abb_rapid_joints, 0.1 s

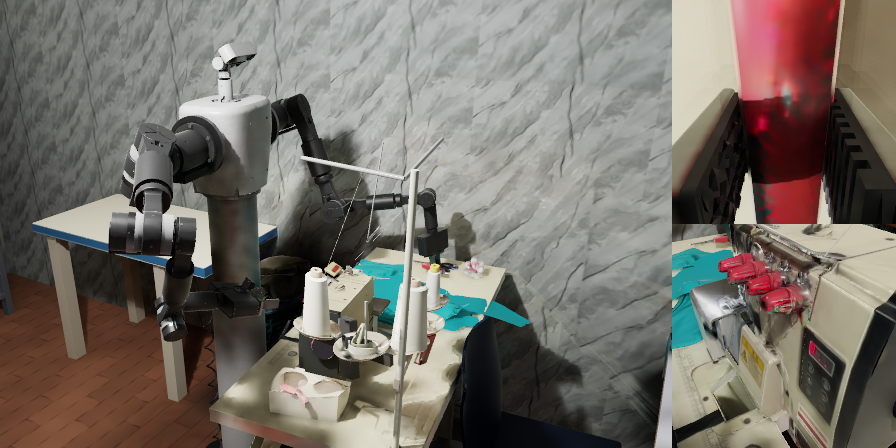R joints -26 36 101 109 -104 -75 -35, 268 -304 236, 54 81 -24, 83 -56 -2, 79. L joints -112 -95 82 -78 2 91 -148, 583 494 39, 17 -7 -98, 43 90 1, 21. Camera 953 -1610 984, -33 88 -34, 94 35 0
T_ROB_R: MoveAbsJ [-26.4,36.4,101.3,108.6,-104.1,-75.4,-35.2], vmax, fine, tool0;
T_ROB_R: g_MoveTo 79.1;
T_ROB_L: MoveAbsJ [-112.5,-94.8,81.9,-78.3,2.4,90.9,-147.8], vmax, fine, tool0;
T_ROB_L: g_MoveTo 20.7;

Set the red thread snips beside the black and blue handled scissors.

T_ROB_R: MoveAbsJ [-15.7,29.9,96.1,103.6,-113.2,-75.3,-22.7], vmax, fine, tool0;
T_ROB_R: g_MoveTo 80.0;
T_ROB_L: MoveAbsJ [-112.5,-95.2,80.9,-76.0,3.1,89.0,-147.4], vmax, fine, tool0;
T_ROB_L: g_MoveTo 0.0;
